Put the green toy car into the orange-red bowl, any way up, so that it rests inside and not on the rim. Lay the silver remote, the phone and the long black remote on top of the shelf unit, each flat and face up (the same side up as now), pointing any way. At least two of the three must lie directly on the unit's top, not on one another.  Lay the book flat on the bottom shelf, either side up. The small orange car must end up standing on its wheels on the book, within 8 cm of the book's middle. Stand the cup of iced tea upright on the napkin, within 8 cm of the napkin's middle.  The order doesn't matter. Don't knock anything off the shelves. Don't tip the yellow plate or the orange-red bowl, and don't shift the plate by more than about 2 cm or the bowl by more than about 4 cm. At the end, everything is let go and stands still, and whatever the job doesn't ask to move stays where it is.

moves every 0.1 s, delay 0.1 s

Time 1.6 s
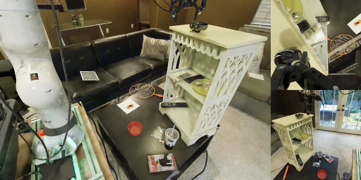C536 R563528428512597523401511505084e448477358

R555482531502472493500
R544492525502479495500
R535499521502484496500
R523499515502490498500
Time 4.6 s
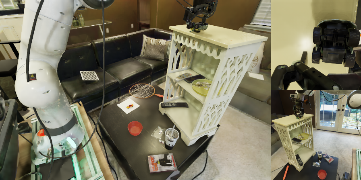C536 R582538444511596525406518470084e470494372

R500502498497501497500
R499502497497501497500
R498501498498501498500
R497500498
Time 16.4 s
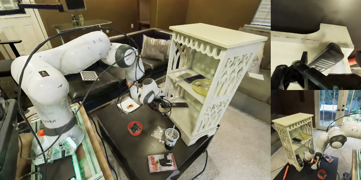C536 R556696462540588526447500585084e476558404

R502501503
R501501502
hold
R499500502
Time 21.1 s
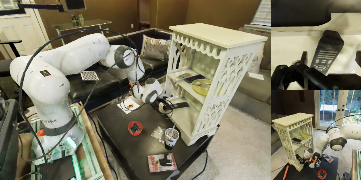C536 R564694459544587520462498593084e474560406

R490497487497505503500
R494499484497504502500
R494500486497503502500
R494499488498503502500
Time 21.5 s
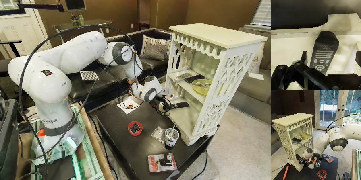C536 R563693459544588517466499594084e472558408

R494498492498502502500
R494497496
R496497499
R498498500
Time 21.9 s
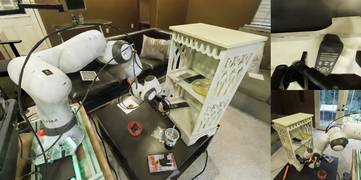C536 R562693456543589515468500595084e471556408

hold
hold
R501502500
R501502500
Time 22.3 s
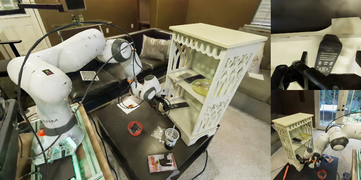C536 R561693456542590514468500595084e471555409

R501502501
R501501501
R501501501
R502501501
R501501501
R501501501
R502501501
R502501501
R502501501
R501501501
R501501501
R506510504501499499500
R510519507501498499500
R514526508
R518530509
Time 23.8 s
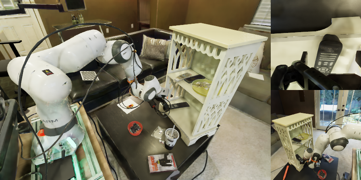C536 R562694457543589515468500595084e471558408

R517527508
R516522508
R513516507
R510512506
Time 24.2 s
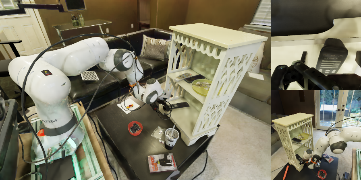C536 R566701458543589515467499594084e473567406

R507508505
R505505504
R504503503
R503502501
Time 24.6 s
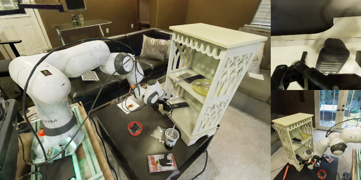C536 R567703459543589516467499594084e473570405

R503502500
R502502500
R501502500
hold
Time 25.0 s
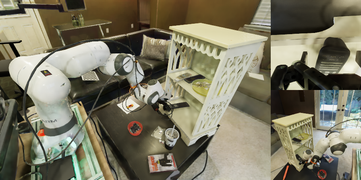C536 R568703460543589516466499594084e473571405

R500501500499499500460
R500500500499499500460
R500499500500500500460
R500499500500500500460
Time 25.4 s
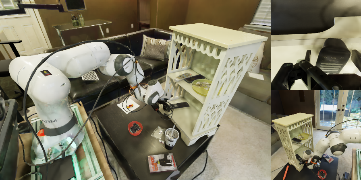C536 R568703460543589515466500594063e473571404

R500499500500500500460
R499499500500500500460
R499499500500500500460
R494488497500500501460
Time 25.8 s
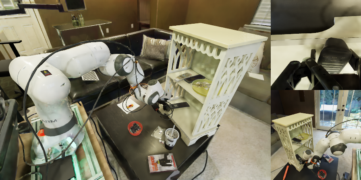C536 R568703460543589515466500594056e473571404

R489477495
R476458489500498502490
R463440484500496502490
R447425479500494504490
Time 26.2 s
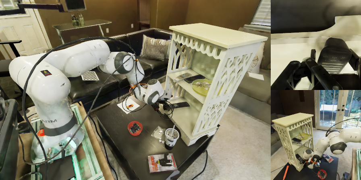C536 R567700458543589516466500594056e473566405

R433416473500493505490
R423411468499492507490
R416412461499491508490
R411414455498491508490
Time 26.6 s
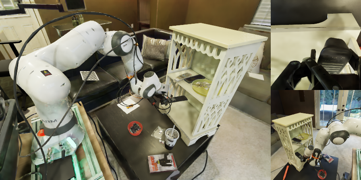C536 R557681456541589519462498592056e473542406

R412414453499490507490
R416411457500490506490
R420409461502489506490
R425405463503489505490
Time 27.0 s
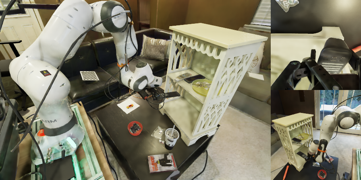C536 R537661447533592520456496590056e468514398

R430403465503489504490
R438400465503489502490
R442399466502490501490
R449397467502490499490
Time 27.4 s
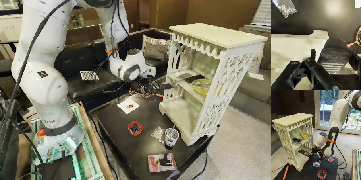C536 R522637441528592526449491586056e458491382

R455396467502491498490
R462395468501492496490
R467395469501494495490
R473396470501495493490
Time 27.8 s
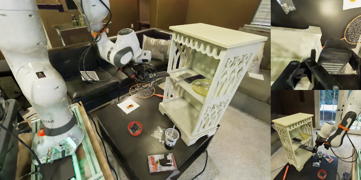C536 R513610436527591530443490582056e439476360

R479397470500496492490
R485399470500497491490
R490400472499498491490
R497402475499499491490
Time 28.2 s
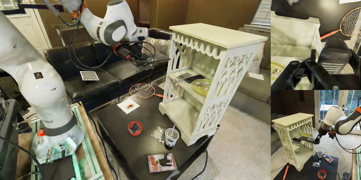C536 R509580431531590531441492580056e416472339

R504403479499499491490
R515406485499500492490
R524409489499500493490
R537416495498501494490
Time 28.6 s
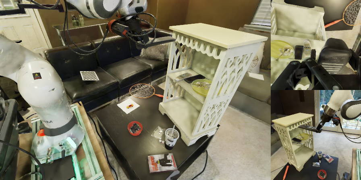C536 R512552425538587531442497581056e401475328

R549422500498501495490
R563435506497502498490
R576446512497502500490
R588464518497502502490
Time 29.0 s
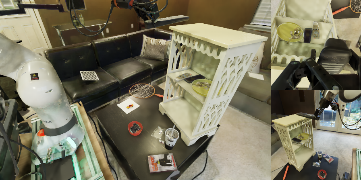C536 R524528423544585528446500584056e402475331

R596477523497501503490
R601494527497500503490
R602503529497499504490
R599514531498498504490
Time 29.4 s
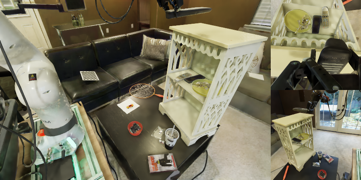C536 R549521425544586524450501587056e421472343

R595520532498498504490
R581524531500497504490
R569526531501496504490
R549523528502496503490
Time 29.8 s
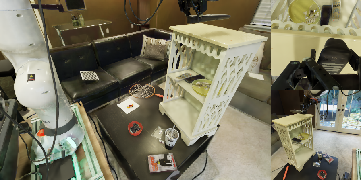C536 R578530430541589520452503588056e445476357

R533519525502495502490
R517514521503495501490
R506509518503495501490
R501506515504495501490
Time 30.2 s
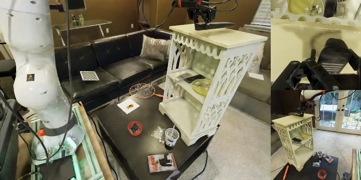C536 R586537433540590519452503588056e455481362

R499504514504495500490
R498503514504495500490
R499503513504496499490
R498502513504496499490
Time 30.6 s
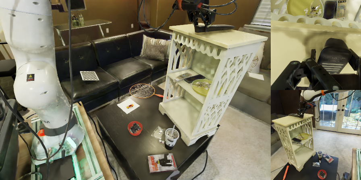C536 R587539433539590518452503588056e456481363

R498502513504496499490
R498502513504496499490
R497502513504496499490
R497502512504496499490
R497501512504496499490
R497501512504496499490
R497501511503496500490
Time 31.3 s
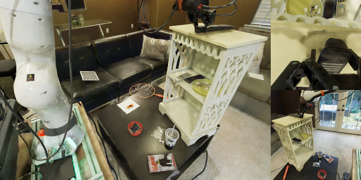C536 R587539434539590520451502587056e456482363

R497500508502497500490
R497499506
R498498504
R499499501
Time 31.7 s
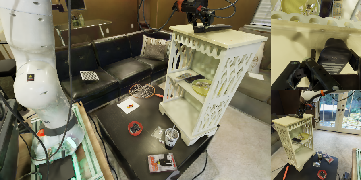C536 R586540436539589523449500586056e456482363

R499499500
hold
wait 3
R500499499500500500520
R500499499500500500520
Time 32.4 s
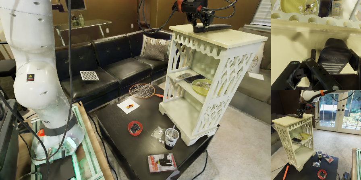C536 R586540436539589523449500586056e456482363

R500499499500500500520
R499500499500500500513
R492484495
R485469491
